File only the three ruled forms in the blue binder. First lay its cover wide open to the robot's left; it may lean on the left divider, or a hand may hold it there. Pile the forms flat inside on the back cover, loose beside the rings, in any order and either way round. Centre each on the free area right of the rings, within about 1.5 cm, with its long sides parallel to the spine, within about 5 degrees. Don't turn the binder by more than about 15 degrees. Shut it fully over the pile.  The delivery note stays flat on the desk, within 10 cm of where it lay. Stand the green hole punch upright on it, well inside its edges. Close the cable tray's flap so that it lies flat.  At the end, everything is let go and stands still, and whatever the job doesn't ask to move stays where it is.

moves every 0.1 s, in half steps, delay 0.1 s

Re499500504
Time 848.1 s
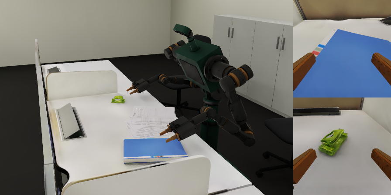C520 R462684795413536467465502594072e593683848 L517676591412535469468502595072e641696632

R497500508e495498513
R496498511500498500500e490494528
R493498514e484492543
R491496518500496500500e478488554
R491494520500494500500e474480565
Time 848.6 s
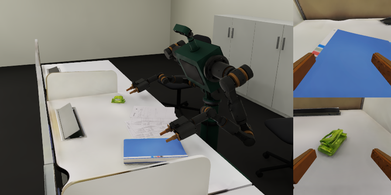C520 R461684797414536465463503593072e590681856 L517676591412535469468502595072e641696632

R489494524502494501500e468474576
R487492523502494501500e461466584
R487490525501492498500e455456590
R486486527501490498500e449446594
R484482526501492496500e443436594
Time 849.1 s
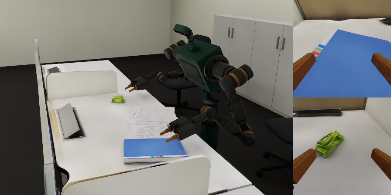C520 R459681802417536458456505590072e580672877 L517676591412535469468502595072e641696632

R483482524504490495500e435424593
R484478520504488495500e432412588
R484476520505490493500e428400582
R484474515503490492500e422390574
R485474512503490491500e420380563
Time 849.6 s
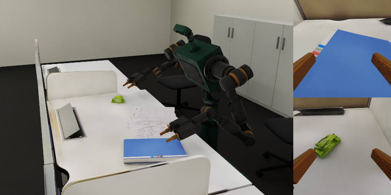C520 R456677806423542452450507586072e564653899 L517676591412535469468502595072e641696632

R487474508507490488500e416370551
R486472503509490488500e415364535
R489472500507490488500e419360520
R491472497507492486500e420358505
R492474493512494485500e419358488
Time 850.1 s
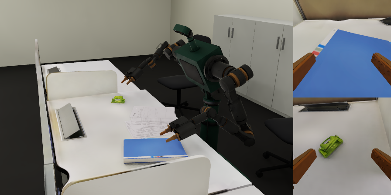C520 R453670807434552446443512581072e542618911 L517676591412535469468502595072e641696632

R494476487512494485500e423358472
R497476486512496485500e430362458
R502484484512498483500e435368445
R496476482513500488500e445376435
R501484479513500488500e450388427
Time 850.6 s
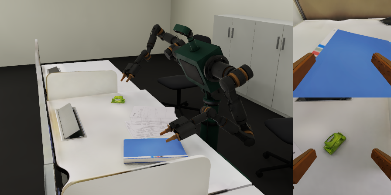C520 R453665804446569451444514581072e521578901 L517676591412535469468502595072e641696632

R506488479513500488500e456394421
R505488481513502488500e465404415
R506490479512502490500e471414415
R506492479512502491500e477428417
R507496481511504493500e482438421
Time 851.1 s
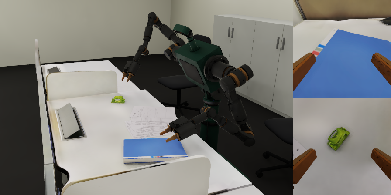C520 R455663799455580461448512584072e511552880 L517676591412535469468502595072e641696632

R508496484510504495500e487446425
R507498486508502495500e492458433
R505498487508502496500e495466443
R504498489507502498500e495474454
R503498491e499482468
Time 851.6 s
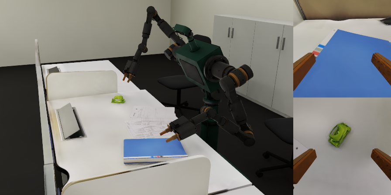C520 R457663796458585469452508587072e508540862 L517676591412535469468502595072e641696632

R500498494501500498500e500490483
R499498497e500496494
R499496497
R499498497
R499498496
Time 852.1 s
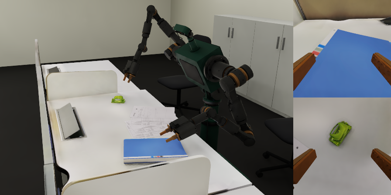C520 R458663795459586471452507588072e507538858 L517676591412535469468502595072e641696632

hold
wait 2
R497504503503502499500e497496486
R489518513505512491500e486488457
R478534520509522482500e473484422
R471544521512530479500e463486391
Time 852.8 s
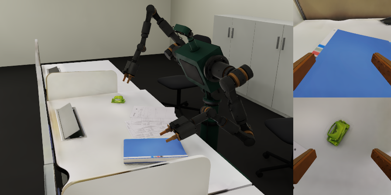C520 R457664796460588473456508590072e506537854 L517676591412535469468502595072e641696632

R466546513514536478500e458492364
R463544497514536479500e460504345
R462542476512536483500e466518341
R470540453510534484500e476530343
R480540438507528486500e487540353
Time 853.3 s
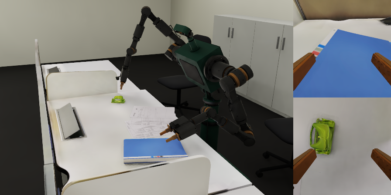C520 R447677795476597496496503600072e496537815 L517676591412535469468502595072e641696632

R491536431503522491500e495540379
R494528439504514495500e503534410
R499518461501508496500e503524446
R501506485e501508479
hold
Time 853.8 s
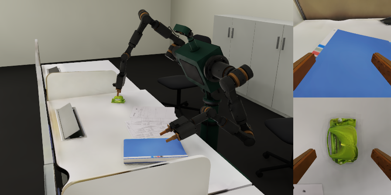C520 R444684781483598502512500599072e495545789 L517676591412535469468502595072e641696632

hold
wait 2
R499512497
R497524497
R497528497
R497528497
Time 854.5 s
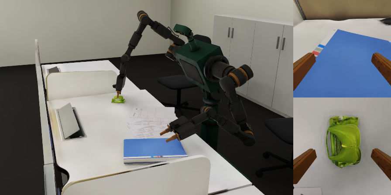C520 R444687781483598502512500599072e493547788 L517676591412535469468502595072e641696632

R499524497
R498522499
R496526499
R496526501
R497522501
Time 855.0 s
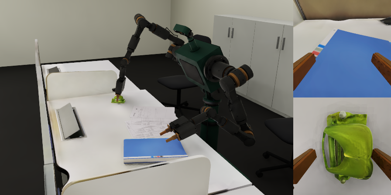C520 R443694780483598502512500599072e488552788 L517676591412535469468502595072e641696632

R497520501
R498516499
R500508500503500499495
R500502500503500499495
R500500500500500500489
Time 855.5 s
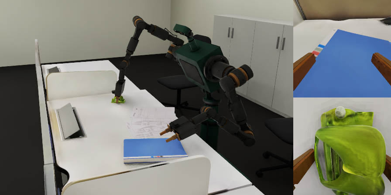C520 R442698781483599503513499599070e485556788 L517676591412535469468502595072e641696632

R501500498500500500489
R500500500500500500489
R500500500500500500489
R502500501500500500489
R500500500500500500495
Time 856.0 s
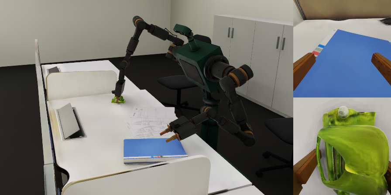C520 R442698781483599503513499599059e486555788 L517676591412535469468502595072e641696632

R500500500500500500495
R498488499500500500495
R500476500500500500505
R497472501
R498472499
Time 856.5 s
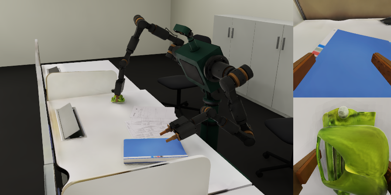C520 R442695780483598503513500599059e487554788 L517676591412535469468502595072e641696632

R500472500
R500474500
R498486499
R498496499
hold
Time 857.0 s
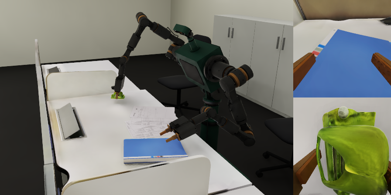C520 R442689780483598503513500599059e492550787 L517676591412535469468502595072e641696632

hold
R507496488e505496498
R528492453497500501500e522490480
R554488409493498502500e546486455
R585486382494498500500e567482437
R614488373497498501500e583484428
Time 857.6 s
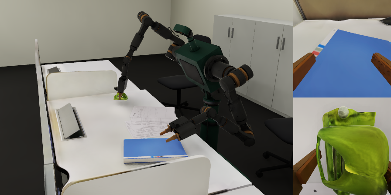C520 R451687767482598500513503599059e499548780 L517676591412535469468502595072e641696632

R638496375497496501500e600488423
R653506393e607494426
R658516421503496499500e608502430
R650524450507496498500e602510441
R629526472506496500500e589514453
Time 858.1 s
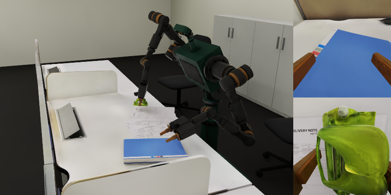C520 R485688740483598498512504599059e522545763 L517676591412535469468502595072e641696632

R598524488504496499500e569514467
R558516499e541510481
R521506501e515504493
hold
hold
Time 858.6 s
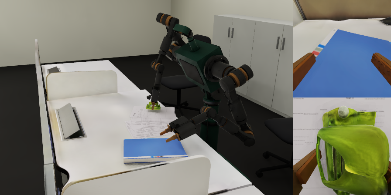C520 R508693736483599502511500599059e537548755 L517676591412535469468502595072e641696632

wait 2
R500506500502500501490
R500512500
R500514500
R502514501
R500514500
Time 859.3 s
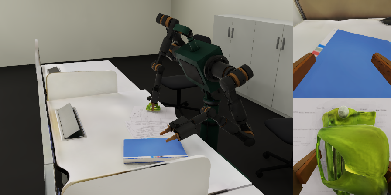C520 R507694737483598502511499599059e537549754 L517676591412535469468502595072e641696632

R500514500
R502508501500500500514
R500502500498500499514
R500500500498500499508
hold
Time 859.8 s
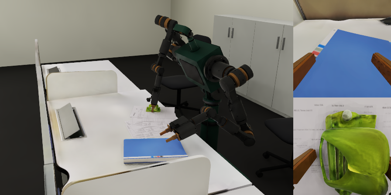C520 R507697736482598502511500599072e535551753 L517676591412535469468502595072e641696632

hold
hold
R500488500
R500476500
R499472497
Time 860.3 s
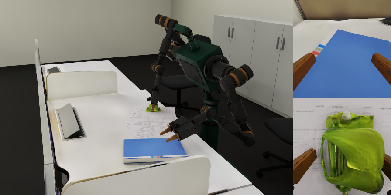C520 R507695736483598501511500599072e536550753 L517676591412535469468502595072e641696632

R498472499
R498482499
R500482500
R500476500
R498472499
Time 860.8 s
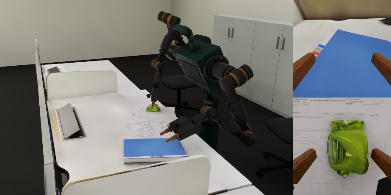C520 R507689736483598501510500599072e540546756 L517676591412535469468502595072e641696632

R498472499
R500482500
R500494500
hold
hold
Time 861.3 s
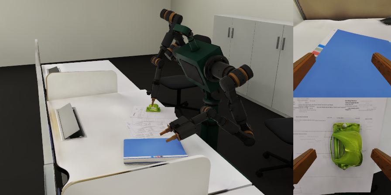C520 R507684736482598501510500599072e543543759 L517676591412535469468502595072e641696632

hold
R495498492e501502498
R482496468496494501500e485502501
R465492438488486504500e459500507
R448486415482480504500e436502511
R426480397479476505500e421506514
R401474384475476510500e403514516
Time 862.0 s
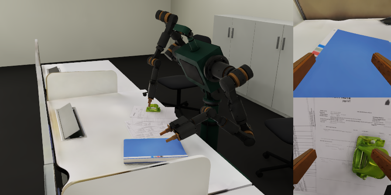C520 R498682721481598490498510599072e533544760 L517676591412535469468502595072e641696632

R378470379471476515500e391524520
R353470388472480520500e385536525
R324470403472484524500e379550529
R301474426475486529500e379562535
R286484461481492534500e381576540
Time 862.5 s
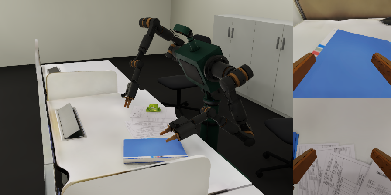C520 R464674693470588463475530592072e507551766 L517676591412535469468502595072e641696632

R275496498487498536500e391586544
R272508531491500537500e398594548
R282522564499502538500e412598551
R295532592505506538500e427598548
R316536610510506538500e439594552
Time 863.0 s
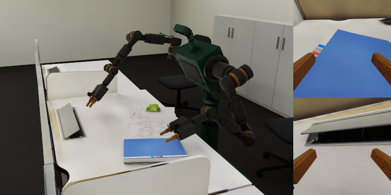C520 R403673695444567452459527587072e478575778 L517676591412535469468502595072e641696632

R347540617514506533500e448588556
R373542616514508526500e462578548
R405534600513504522500e474562537
R436524579511504517500e484544528
R464514547507502509500e492524516
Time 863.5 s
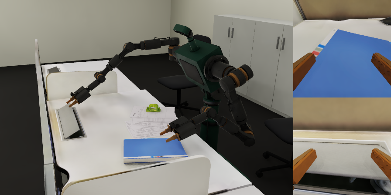C520 R362683726423551463458502591072e466597791 L517676591412535469468502595072e641696632

R488506517e498508506
R497502503
hold
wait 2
R502512501
R504524501
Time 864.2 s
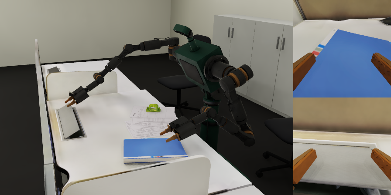C520 R359684729421550464459499591072e465600792 L517676591412535469468502595072e641696632

R506528502
R506528502
R504518501
R504518501
R504522501
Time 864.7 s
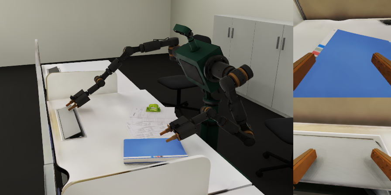C520 R360690730421550465459499591072e464604792 L517676591412535469468502595072e641696632

R504524501
R504522499
R502518501
R502512501
R502506501
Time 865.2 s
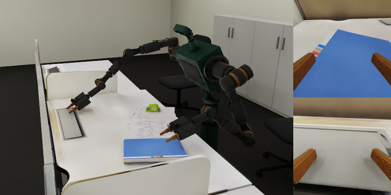C520 R361696730421550465458499591072e465608791 L517676591412535469468502595072e641696632

hold
R502490501
R504476501
R504470501
R504472501
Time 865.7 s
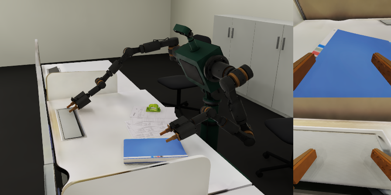C520 R361693730421550465459499591072e465605791 L517676591412535469468502595072e641696632

R506472502
R504480501
R500492500
hold
hold
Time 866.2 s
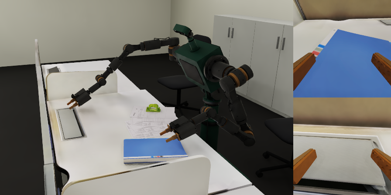C520 R362688730421550464459499591072e465599792 L517676591412535469468502595072e641696632

hold
R502498501e500494500
R511488506e501478504
R520476516e503458510
R529466525500498500500e505440515
R539460533e510428520
R545454540e513422522
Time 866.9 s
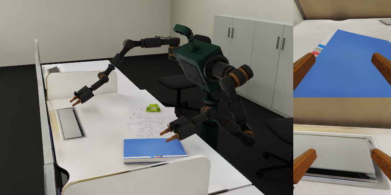C520 R367684733422550464458499591072e466592793 L517676591412535469468502595072e641696632

R551454546e519420524
R552454551e520424526
R553456549e523430525
R548462543e522440523
R537472534500504500500e519456518
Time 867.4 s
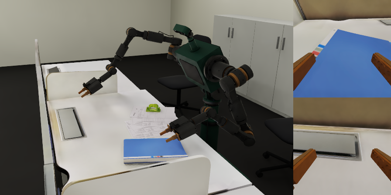C520 R382671746422550463457499590072e471571800 L517676591412535469468502595072e641696632

R522482521e511474510
R508492507e505490504
R501498503
hold
hold
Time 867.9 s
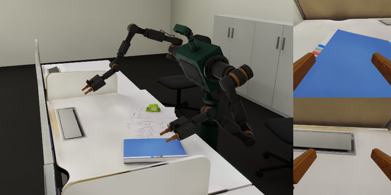C520 R386668750421550465459499591072e473565802 L517676591412535469468502595072e641696632

hold
L502502501498500499500e503500499
L509502499491502497500e513496500
L515506499481506493500e523494500
L523510500474510489500e534490500
L532512501467512486500e543486498
L536510500460514486500e554480498
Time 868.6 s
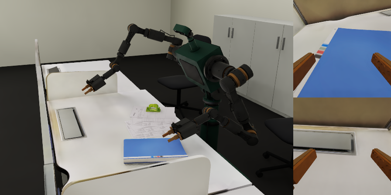C520 R386668750421550465459499591072e473565802 L520677591412536468472516595072e645695632

L539514503457516483500e558476498
L543514505452518479500e561472496
L544512507451520478500e563468495
L545510512449522477500e566464494
L546510514447524477500e567458497
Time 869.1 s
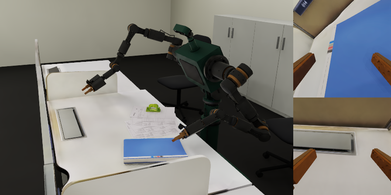C520 R386668750421550465459499591072e473565802 L532679592413536467496563578072e662687631

L541506515446526478500e565456496
L541506515449524477500e561454494
L541504517451524478500e556454492
L536502519454526481500e551454493
L532502518459524483500e548454492
